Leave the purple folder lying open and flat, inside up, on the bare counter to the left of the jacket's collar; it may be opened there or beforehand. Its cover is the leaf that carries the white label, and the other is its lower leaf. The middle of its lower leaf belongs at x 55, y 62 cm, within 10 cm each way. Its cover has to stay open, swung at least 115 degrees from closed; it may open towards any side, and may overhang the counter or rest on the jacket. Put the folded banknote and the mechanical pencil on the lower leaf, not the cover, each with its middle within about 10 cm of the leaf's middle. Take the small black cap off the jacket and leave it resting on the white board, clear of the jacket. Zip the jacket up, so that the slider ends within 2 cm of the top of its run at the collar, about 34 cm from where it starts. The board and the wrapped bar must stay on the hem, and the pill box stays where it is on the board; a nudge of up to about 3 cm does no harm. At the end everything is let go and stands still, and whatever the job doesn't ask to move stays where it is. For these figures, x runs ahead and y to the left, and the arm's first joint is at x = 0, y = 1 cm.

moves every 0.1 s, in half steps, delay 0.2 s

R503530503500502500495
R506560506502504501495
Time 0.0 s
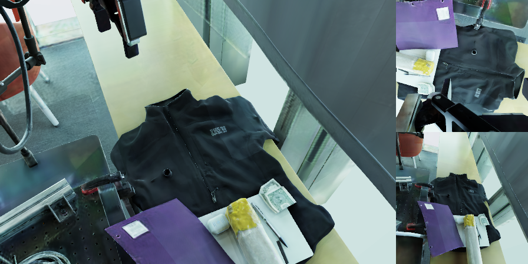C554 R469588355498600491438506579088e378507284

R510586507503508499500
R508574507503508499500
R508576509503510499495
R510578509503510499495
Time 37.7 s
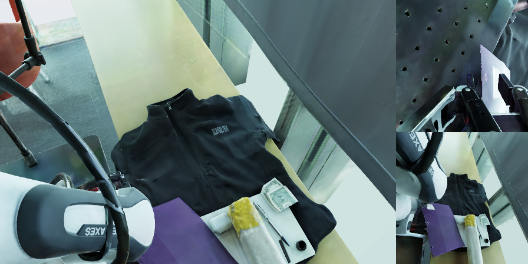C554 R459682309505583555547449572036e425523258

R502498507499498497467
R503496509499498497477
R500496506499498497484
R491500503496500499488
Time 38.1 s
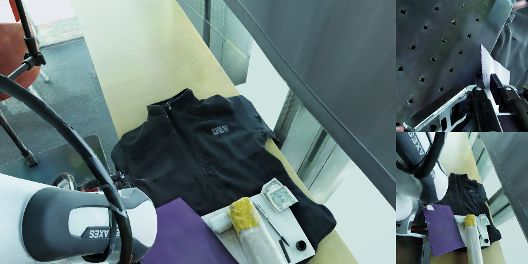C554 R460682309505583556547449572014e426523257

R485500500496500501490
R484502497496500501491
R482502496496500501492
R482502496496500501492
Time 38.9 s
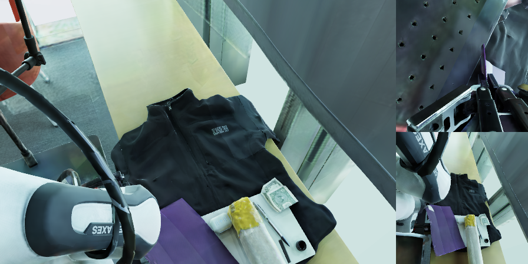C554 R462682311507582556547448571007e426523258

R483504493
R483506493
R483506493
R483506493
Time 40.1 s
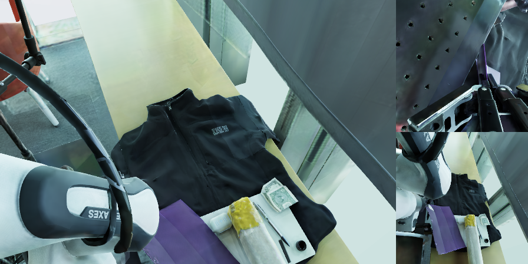C554 R462679312505582557545447572005e422520263

R528346538506490502495
R521346538504484499495
R519348538505478497495
R520380544507468498495
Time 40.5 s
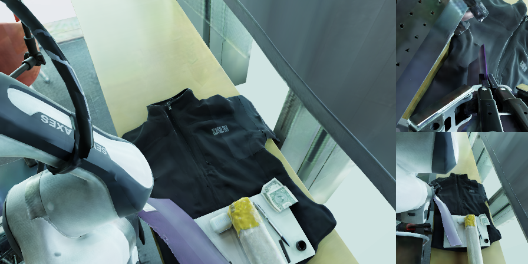C554 R468661319502578563542442570005e406510282

R523408552509460497495
R529442555513454498495
R534466559518450502495
R538484558522448503495
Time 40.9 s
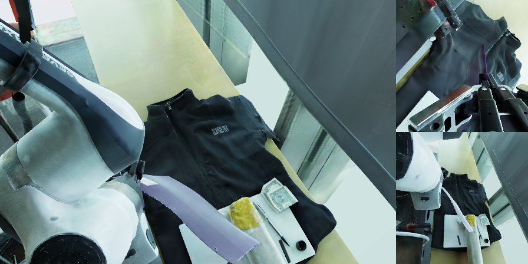C554 R469645325496577564528440575005e392508298

R543496562528446503495
R545504563531446501495
R550510560531448501495
R552516554531448501495
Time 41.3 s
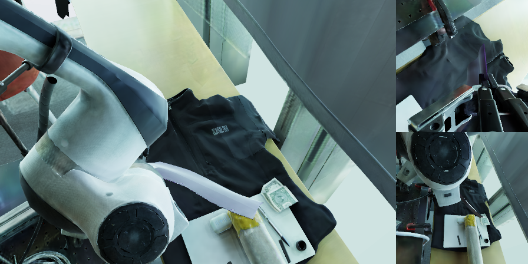C554 R470644330482575563512438578005e398508291

R552520548529450501495
R552526542529450501495
R550532535528450503495
R544536527528450505495
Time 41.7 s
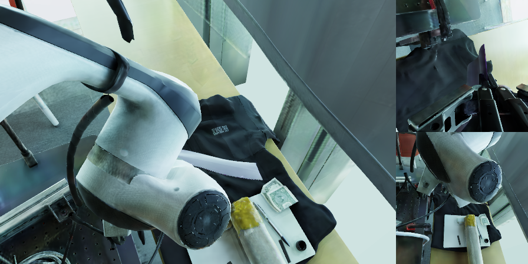C554 R472647338463569563490430571005e418515274

R542540520527448507495
R542546513525448506495
R541552509525448506495
R542568507523452507495
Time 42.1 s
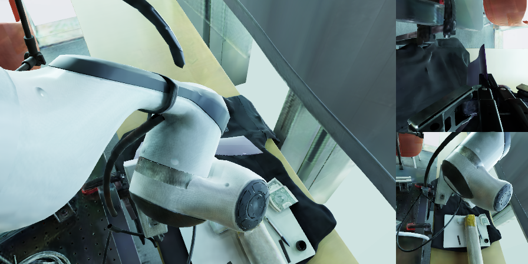C554 R474653342447563557474424560005e433526266

R541582505523454507495
R538594499520468509495
R535602494518480508495
R531580487513490506495
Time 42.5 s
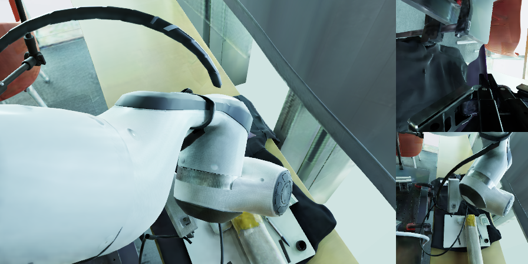C554 R475663345434557548463419545005e447540265

R534570471509494505517
R541562458505496504517
R546568449504496501516
R544578449504496501506
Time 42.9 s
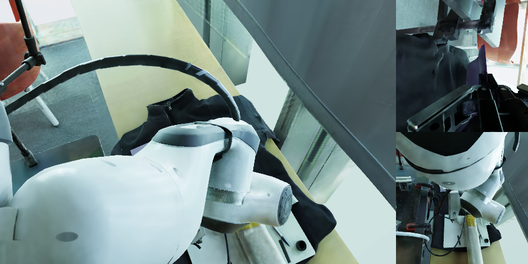C554 R476675346430553548463416539010e455553266

R538584453
R531584462
R527572469
R526562472
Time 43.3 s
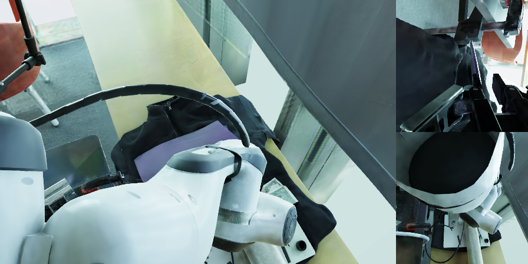C554 R480685341430553548463416538022e458561265

R525552474
R522546476
R521540475
R518530476
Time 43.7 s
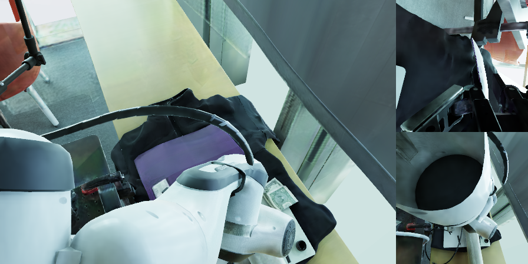C554 R481693339430552549463415538021e460568265

R517528478
R517526478
R516528478
R516530478
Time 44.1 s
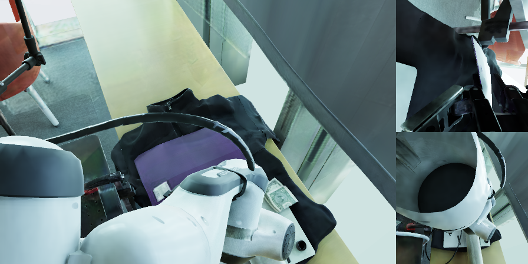C554 R481697339430552549463415538021e461571265

R516528478
R514524477
R514518477
R514514477
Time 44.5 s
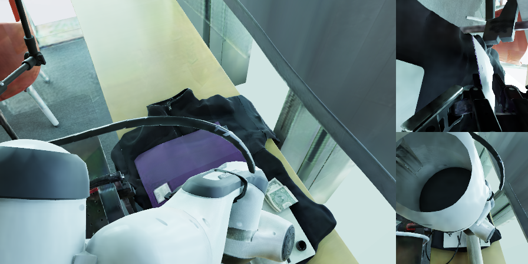C554 R481699339430552549463415538021e461573266

R514512477
R514512477
R512510481
R510508488
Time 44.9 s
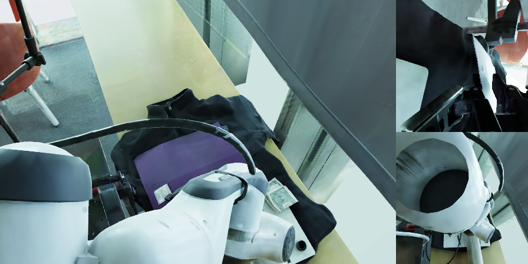C554 R482700339430552548463415537021e461574266

R506502494
hold
R500496500
hold
